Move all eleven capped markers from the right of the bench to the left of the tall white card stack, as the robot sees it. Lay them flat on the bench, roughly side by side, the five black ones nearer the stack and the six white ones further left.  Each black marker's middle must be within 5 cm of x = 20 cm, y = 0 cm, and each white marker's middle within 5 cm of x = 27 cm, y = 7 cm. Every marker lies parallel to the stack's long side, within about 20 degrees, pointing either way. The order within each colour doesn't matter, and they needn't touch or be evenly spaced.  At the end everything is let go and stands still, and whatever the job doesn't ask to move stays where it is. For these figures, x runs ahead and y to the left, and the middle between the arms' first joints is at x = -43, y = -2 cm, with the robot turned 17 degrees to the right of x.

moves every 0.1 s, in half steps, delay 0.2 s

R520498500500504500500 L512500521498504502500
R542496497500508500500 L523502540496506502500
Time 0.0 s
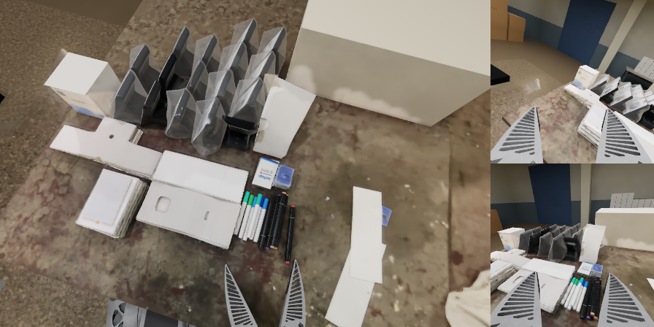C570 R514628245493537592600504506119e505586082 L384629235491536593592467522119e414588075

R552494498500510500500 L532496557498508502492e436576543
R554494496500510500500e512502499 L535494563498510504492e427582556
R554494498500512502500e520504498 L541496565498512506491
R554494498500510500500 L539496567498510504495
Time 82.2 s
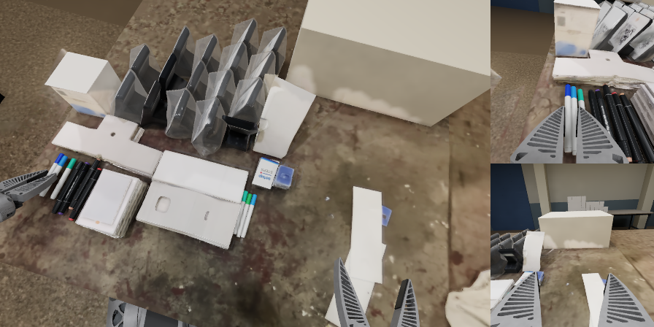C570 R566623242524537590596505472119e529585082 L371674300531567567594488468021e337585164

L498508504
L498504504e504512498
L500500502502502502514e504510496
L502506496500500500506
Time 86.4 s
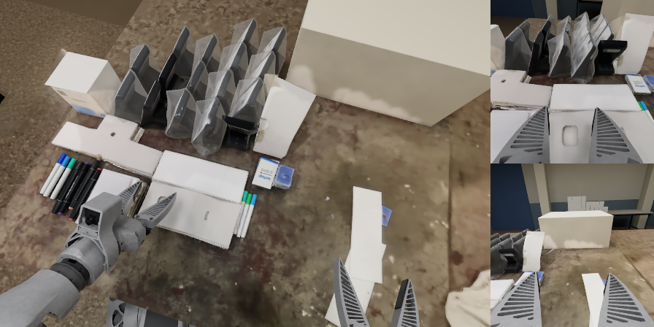C570 R566623242524537590596505472119e529585082 L456653285525568569595495471085e373613179

L581498486500502498507
L580500484498502500509
L582500482498502500507
L586500481498502498510
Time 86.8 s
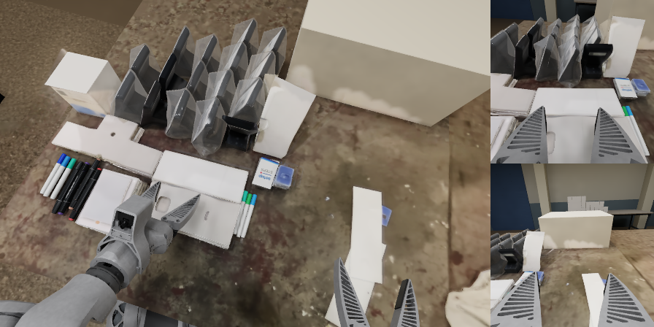C570 R566623242524537590596505472119e529585082 L471652284524567571596496471097e390618179

L578500484500502498507
L575500486500502500509
L571498492500500500507e569498495
L577502488500500498508
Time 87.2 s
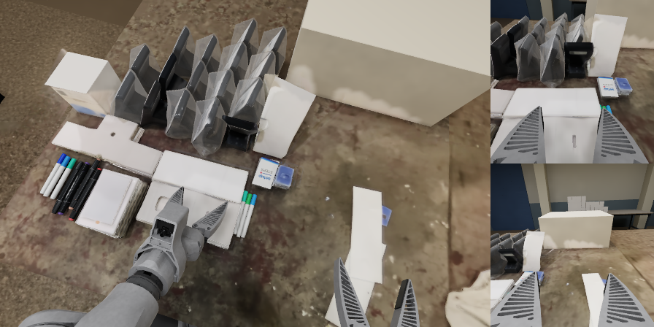C570 R566623242524537590596505472119e529585082 L486652281524567571595497470108e404620179

L582510480498502498506
L571516486500498500506
L567516491e559492487
L565524491500496500500e560494481
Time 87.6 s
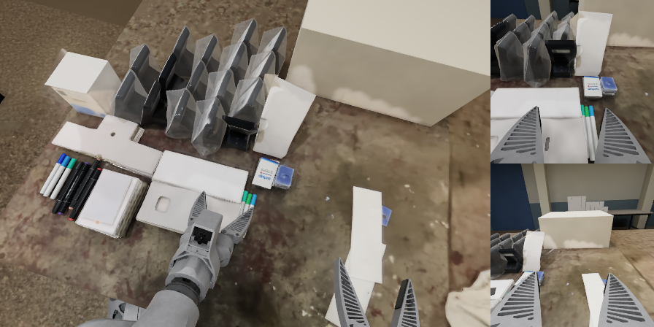C570 R566623242524537590596505472119e529585082 L499655278524567570595498470115e413619178

L572532478
L543520485
L533518493500498500500
L535520493e535494485
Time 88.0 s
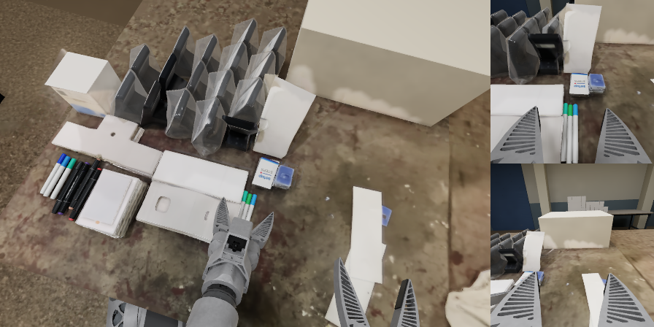C570 R566623242524537590596505472119e529585082 L510659276522567571596498472116e423617176

L535518491e535494483
L533516487498498498500
L525512492
L520510496
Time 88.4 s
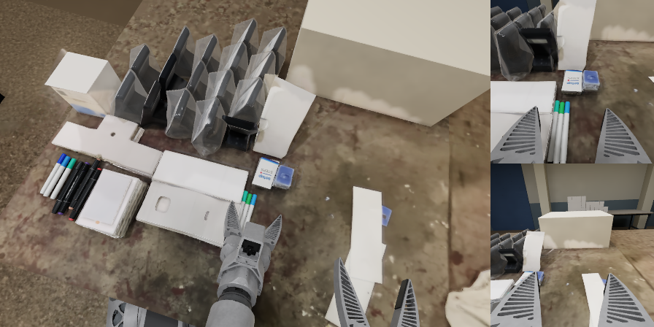C570 R566623242524537590596505472119e529585082 L516663275520567571596499474116e427616174

L516510497
L514506499
L512502499
L512500501502500500500
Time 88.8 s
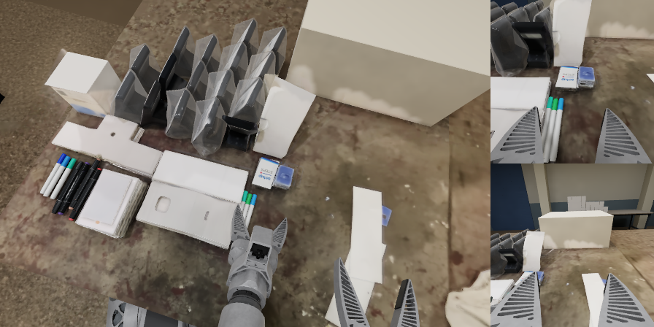C570 R566623242524537590596505472119e529585082 L518666274520568571597499474116e430615174

L514502501e515494493
L514502501e515494493
L512504495
L506500498
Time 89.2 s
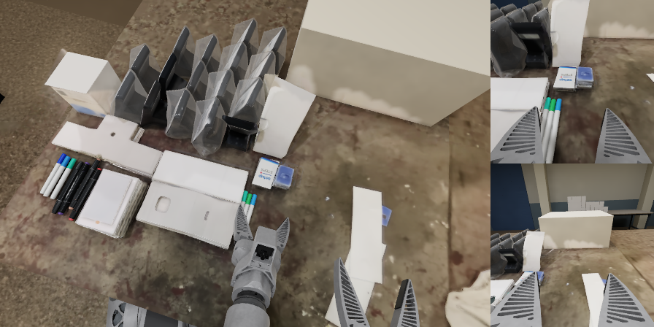C570 R566623242524537590596505472119e529585082 L520667274519567572597500474116e431614174

hold
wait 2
L504514500
L506530498
L498532500
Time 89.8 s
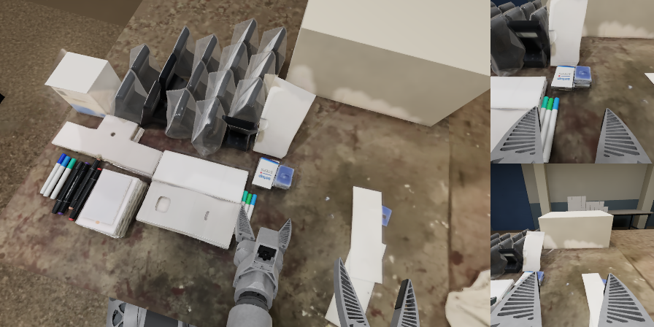C570 R566623242524537590596505472119e529585082 L522668273520567572597499474116e432614173

L492526503
L492520503
L494518504
L496514504
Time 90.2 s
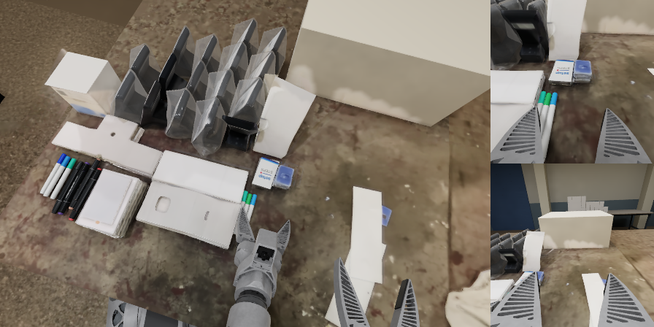C570 R566623242524537590596505472119e529585082 L521673273520567572597499474116e431615173

L498510502
L504504500
L510504497
L514504495
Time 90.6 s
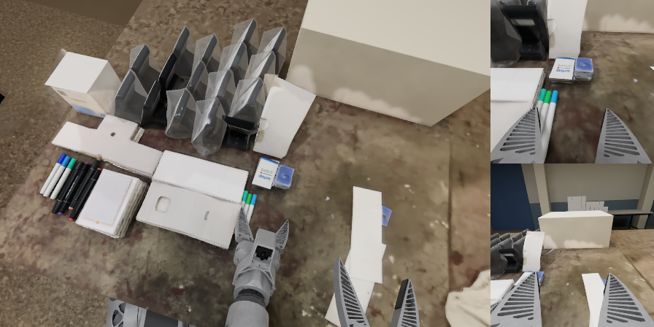C570 R566623242524537590596505472119e529585082 L521674274520567572597499475116e431615173

L517504493
L508502497
L508500499
L510500499
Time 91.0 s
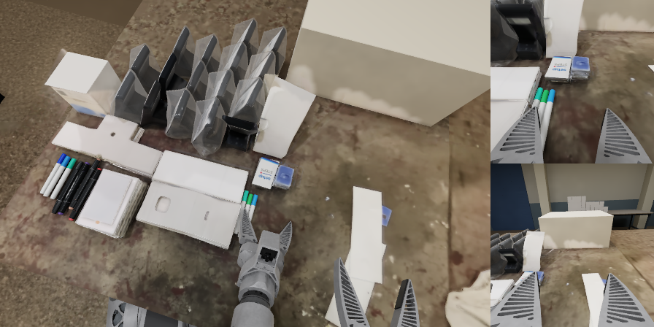C570 R566623242524537590596505472119e529585082 L523675273520567572597499474117e432614174

L510500497e505492514
L506492496
L498486502
L498490502
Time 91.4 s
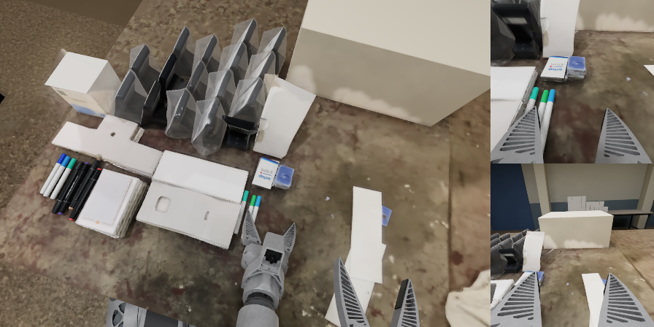C570 R566623242524537590596505472119e529585082 L525675272520567572597499474117e433613175

hold
hold
hold
L501496518
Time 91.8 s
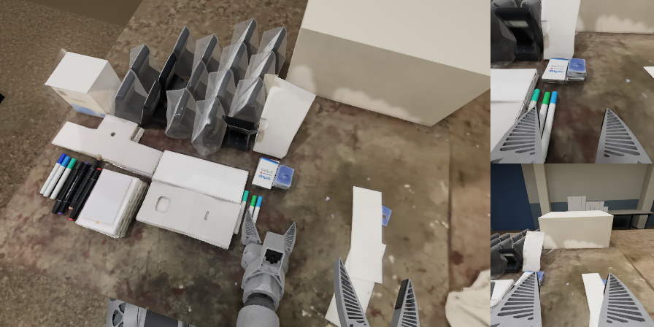C570 R566623242524537590596505472119e529585082 L525674272520567572597499474117e433612176

L501494536
L498490554
L497488562
L495488558
L492490552
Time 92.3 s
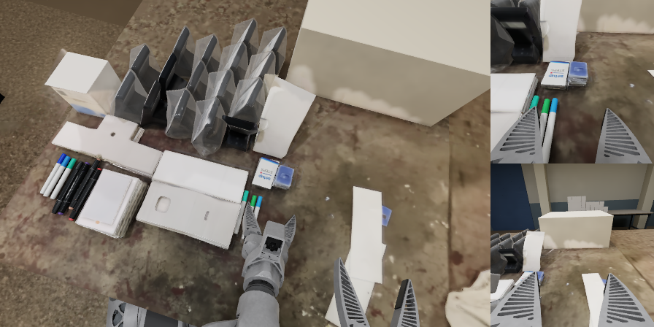C570 R566623242524537590596505472119e529585082 L525673281520568571597499474117e432608184

L493498534
L492502519
L493508507
L496512504e495494512
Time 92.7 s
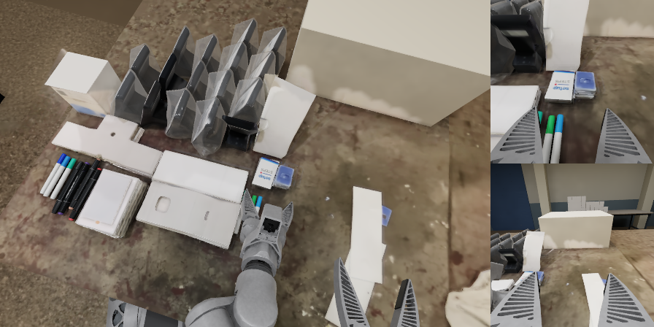C570 R566623242524537590596505472119e529585082 L524673287520567572597500474117e432604190

L498512502e497492514
L491506509
L498506504
L508504499
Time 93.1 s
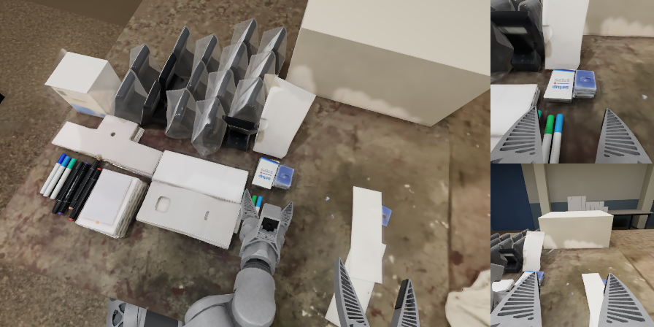C570 R566623242524537590596505472119e529585082 L524674287520567572597499474117e431603191

L514504495
L517504493
L517504493
L510504495
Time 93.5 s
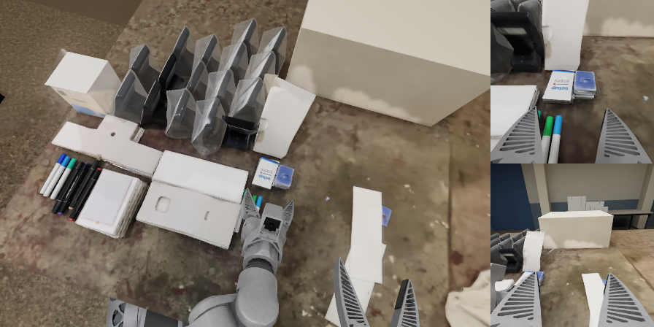C570 R566623242524537590596505472119e529585082 L526674287520566572597499474117e433602192

L504500502
L502490502e503486514
L498482504
L496486506
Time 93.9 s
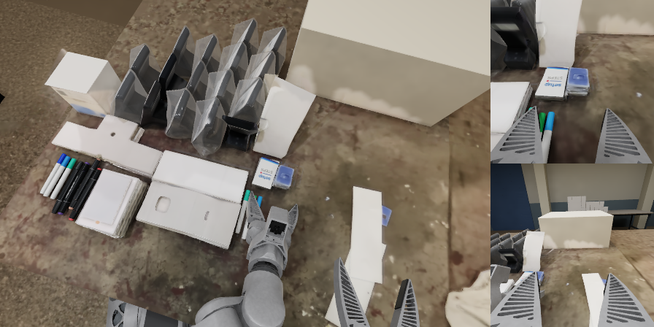C570 R566623242524537590596505472119e529585082 L528675285520567571596499474117e434599194

L498496502
L496502500
L496502500
L496504500
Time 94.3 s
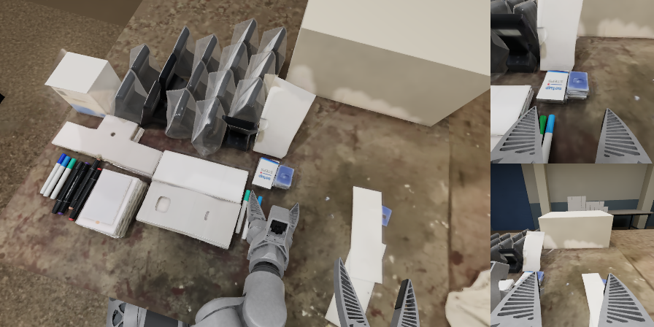C570 R566623242524537590596505472119e529585082 L528673286520567572597499474117e433599195

hold
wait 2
L493498481
L487494463
L478500450
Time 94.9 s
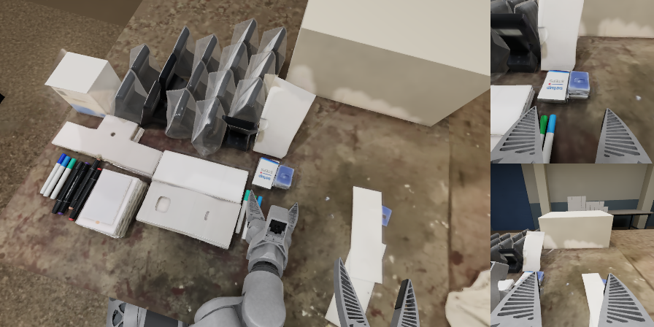C570 R566623242524537590596505472119e529585082 L527672285520567572597499474117e431601194

L472504448
L475508458
L478512470e487536459
L485514485e499524466
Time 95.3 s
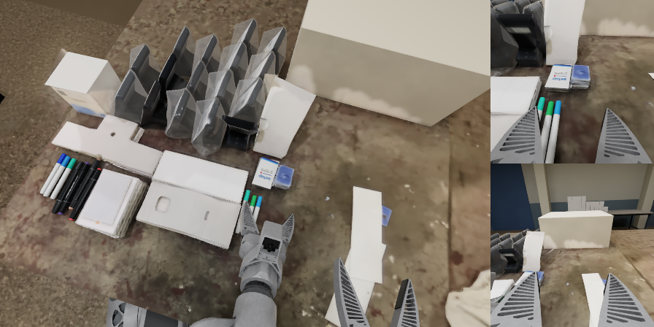C570 R566623242524537590596505472119e529585082 L523672275520567572597499474117e426608189

L499520488
L502512496
L502506502
L510502501
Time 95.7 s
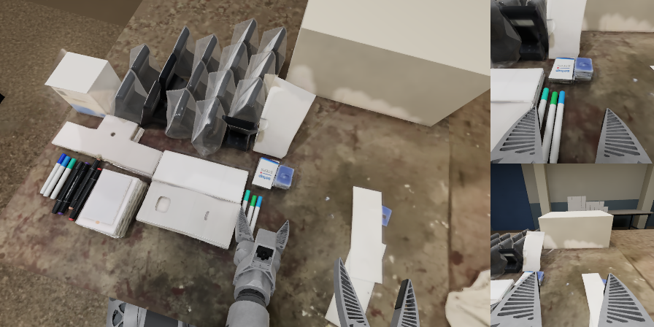C570 R566623242524537590596505472119e529585082 L521675273519567571597500474117e425611184

L518500497e526500482
L523498494e528498480
L525502486
L517496491
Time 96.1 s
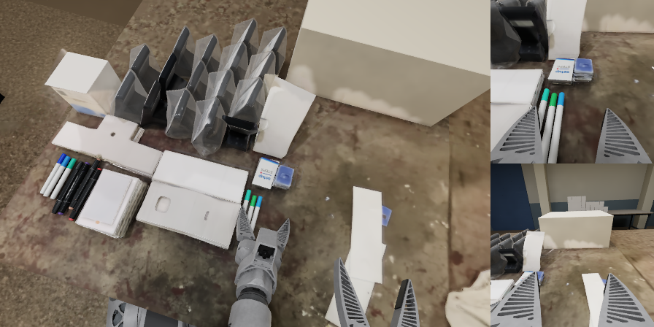C570 R566623242524537590596505472119e529585082 L523675274519566572597500475117e427611183

L510490495
L492490497
L478492502e490516479
L477506508e495512482
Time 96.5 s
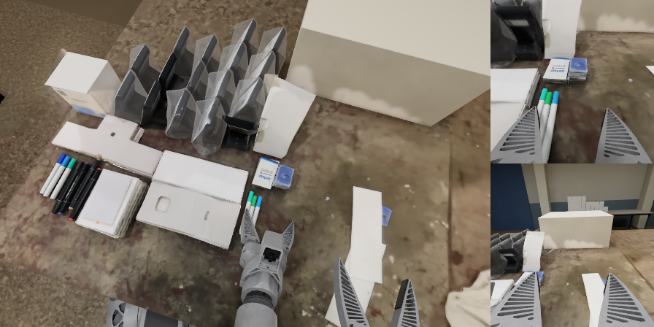C570 R566623242524537590596505472119e529585082 L523673273520567572597499474117e428612181

L496518506
L501514514
L504506520
L507500519
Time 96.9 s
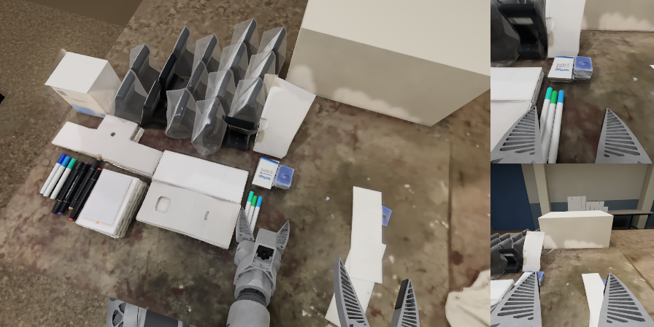C570 R566623242524537590596505472119e529585082 L521676274519568571597500474117e428613180

L505500516
L503498510
L502496506
L502494504502498500481
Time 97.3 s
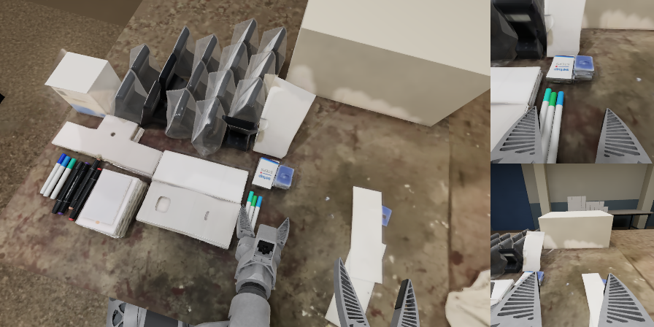C570 R566623242524537590596505472119e529585082 L522677276519567571597500474117e428612182

L502492504502498500481
L502492504500498500471
L500494504500500500481
L500494502502500500471e503504492
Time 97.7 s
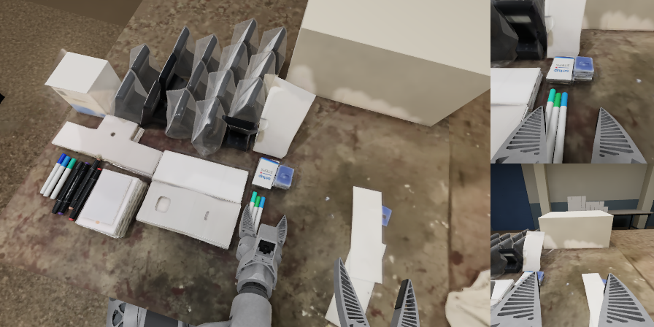C570 R566623242524537590596505472119e529585082 L522677276519567572597500475085e429611182

L500496502502500500481e503504492
L504500498500500498492
L504498500
hold
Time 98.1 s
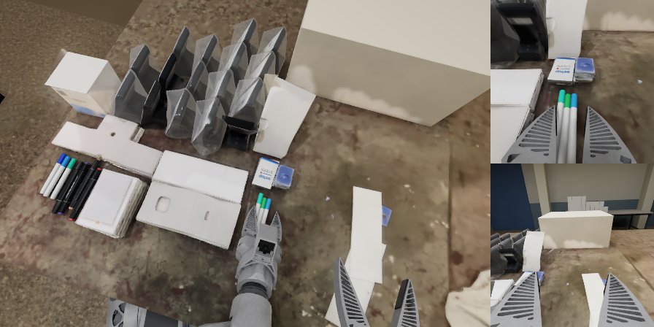C570 R566623242524537590596505472119e529585082 L522676276519567572597500475054e429612181

hold
L502498502500500500473
L500498502500500500473
L500500500500500500488
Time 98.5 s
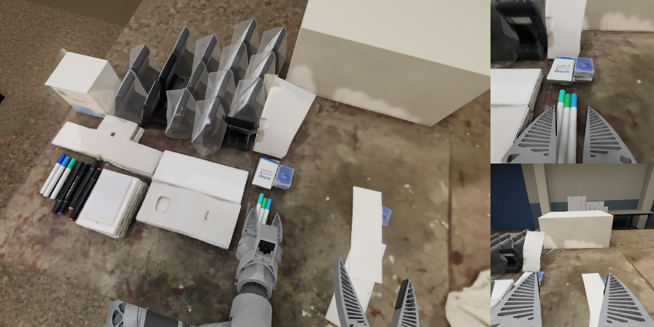C570 R566623242524537590596505472119e529585082 L522676276519567572597499475036e429612181

L498500500500500500494
L498500500500500500494
L498502500500500500494
L498500500500500500504
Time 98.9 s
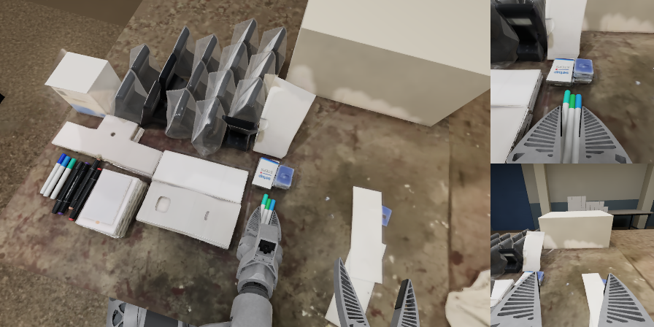C570 R566623242524537590596505472119e529585082 L522676277519567572597499475034e429612181

L498496500
L500480500
L498468500
L502452498
L504440496
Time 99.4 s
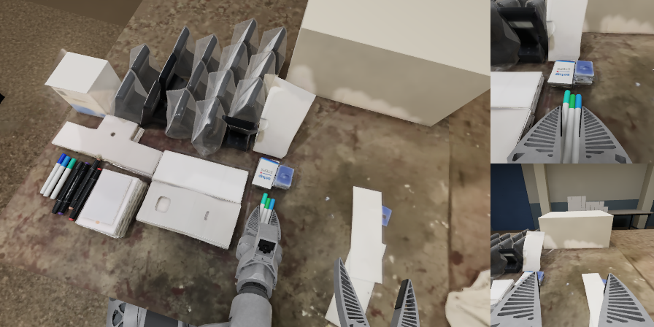C570 R566623242524537590596505472119e529585082 L522672277519566572597500475034e429612181

L506460496
L504486498e511500493
hold
L506498494
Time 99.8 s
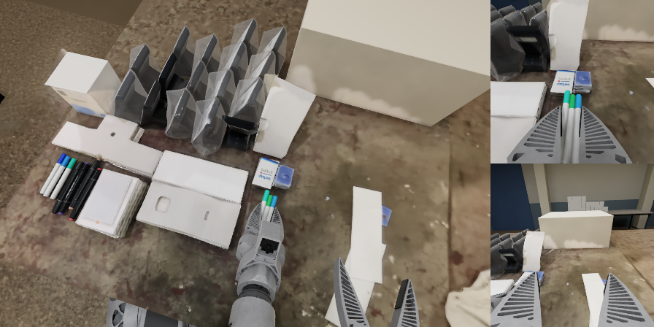C570 R566623242524537590596505472119e529585082 L521665277519567572597500475034e430611180

L504496496
L504496498
hold
hold
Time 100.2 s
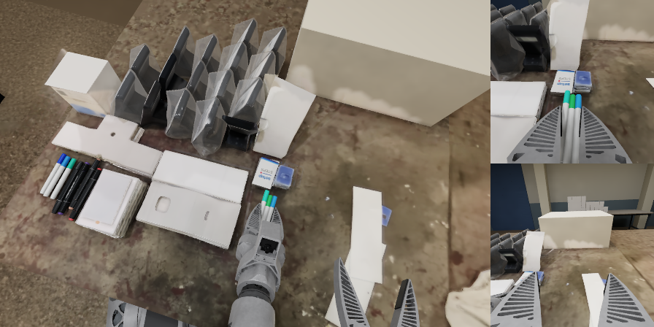C570 R566623242524537590596505472119e529585082 L522665277519567572597499475033e430612180

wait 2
L480486504500502500500
L457472511498504500500
L436462519498504498500
L428458518
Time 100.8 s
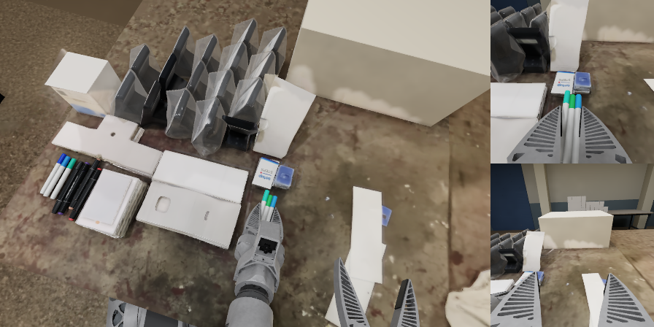C570 R566623242524537590596505472119e529585082 L519662277521567571596499473033e428613179

L428464516500504498500e467522481
L435472513e472520480
L437480507
L435484509500502498500
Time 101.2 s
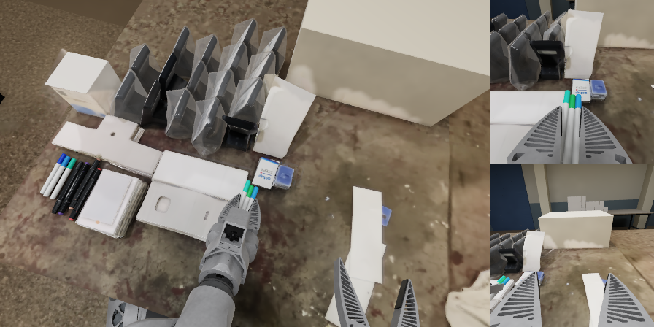C570 R566623242524537590596505472119e529585082 L505654281523567571596497471033e421617178

L433490509
L431496509
L431500507
L429502506
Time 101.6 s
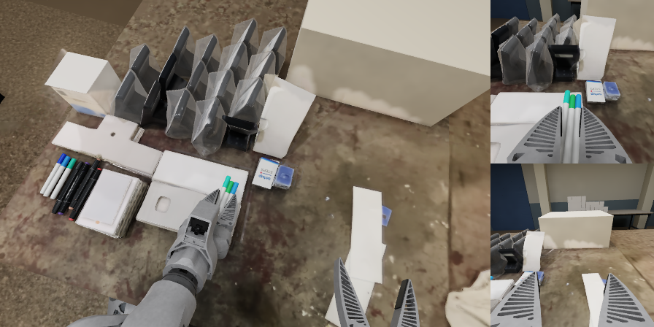C570 R566623242524537590596505472119e529585082 L491652283524567570596496471033e413620176

L429502506500498498500
L429500506e465510485
L431502505
L431502505
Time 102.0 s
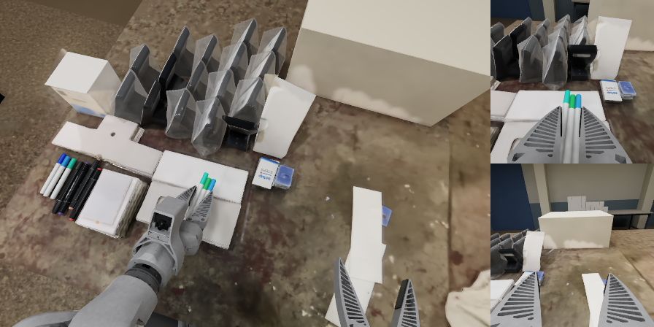C570 R566623242524537590596505472119e529585082 L475652285524566571596495472033e404622173

L431502505
L429500506
L423498512500498502500
L423496514
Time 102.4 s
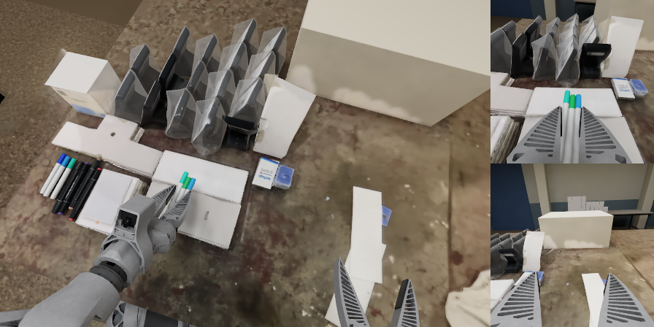C570 R566623242524537590596505472119e529585082 L464652285525567570596494471033e395622172

L423496514
L425496512502498500500
L429496510
L431500509
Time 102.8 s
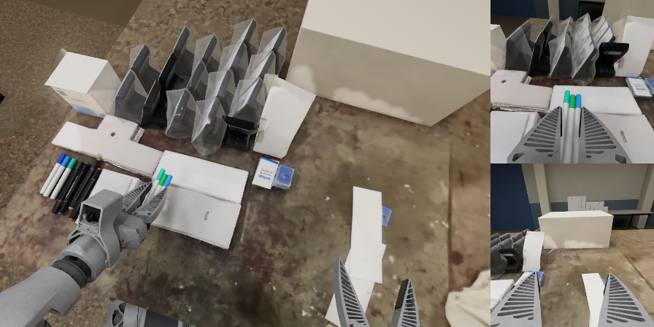C570 R566623242524537590596505472119e529585082 L449652287524567570596494473033e383620171

L431500511500498500500e426474496
L431498514e422466498
L416496525
L424496522502496500500
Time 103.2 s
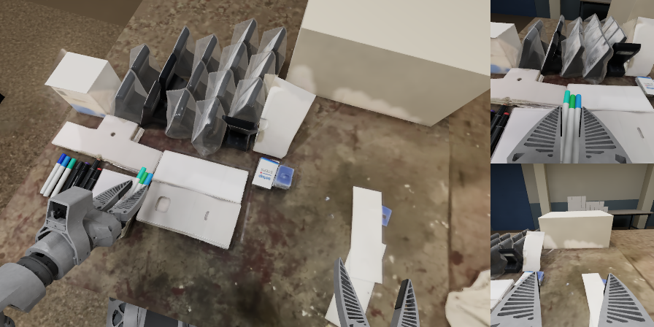C570 R566623242524537590596505472119e529585082 L436653289524567570596494473033e371617169

L428496520
L430500518500498498500e428450494
L428500520500496498500e424442496
L418496525
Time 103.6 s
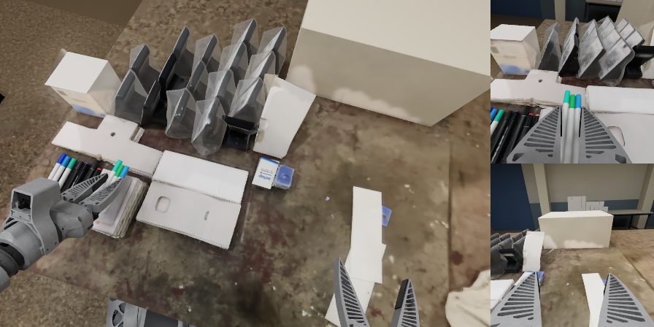C570 R566623242524537590596505472119e529585082 L423653292524567570596492474033e359610168

L424496524500498500500
L426496524500496498500
L424494526e456452492
L428496522e456448492
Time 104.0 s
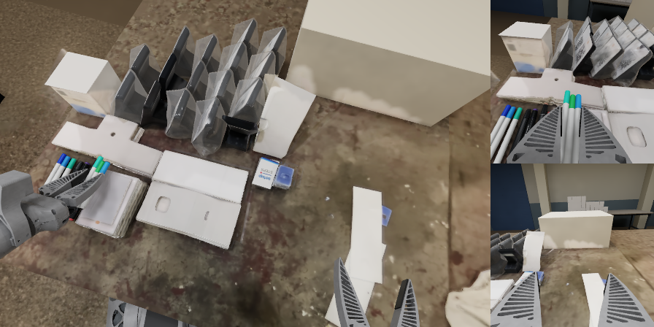C570 R566623242524537590596505472119e529585082 L407653296523567570597491477033e348600166

L424494524502496500500
L424494524
L426500524
L426506522
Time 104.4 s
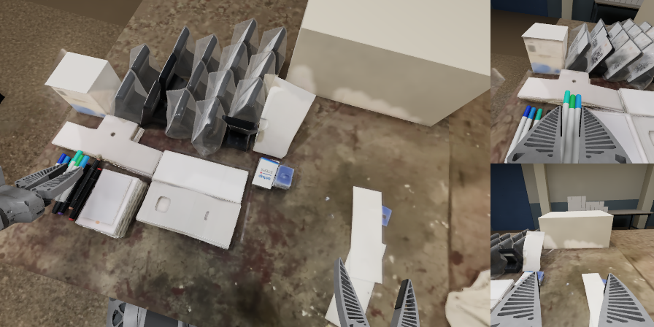C570 R566623242524537590596505472119e529585082 L393654300523567571597490478033e342593165

L428512522502496500500
L432518521
L436524517
L434526517
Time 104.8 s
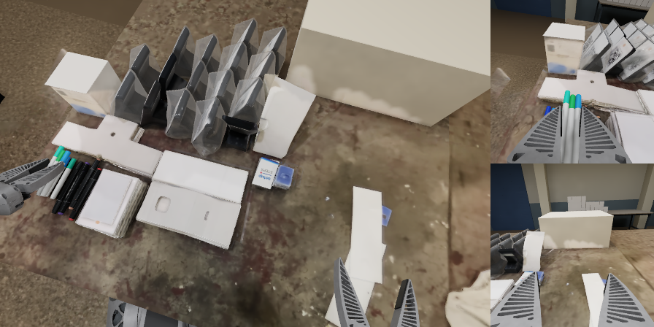C570 R566623242524537590596505472119e529585082 L380659303522567571597490479033e339588164

L434526519500500498500
L436524519
L457508517
L467510513
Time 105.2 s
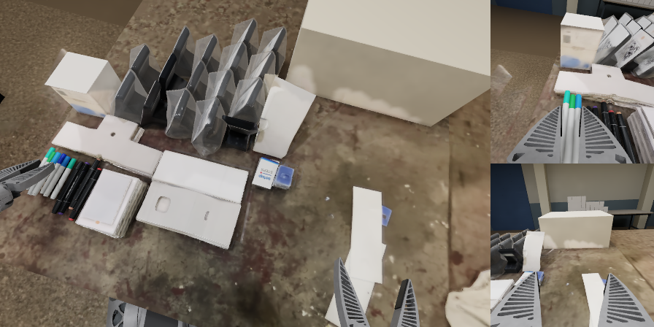C570 R566623242524537590596505472119e529585082 L369666305523567570597489479033e338586165

L469518514
L467518513
L479504512
L491506509
